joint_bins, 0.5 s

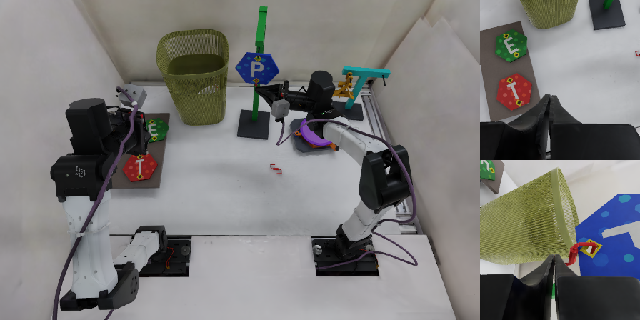R joints 19 97 73 24 -59 -71, 422 -20 312, 20 98 -1, 35 -6 94, 3. L joints 1 53 91 -67 14 8, 215 276 375, 84 -22 -50, -25 -97 0, 0. Camera -190 44 943, 50 -1 -87, -1 -100 0

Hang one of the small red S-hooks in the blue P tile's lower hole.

128 127 134 118 128 165 0 128 128 128 128 128 128 0
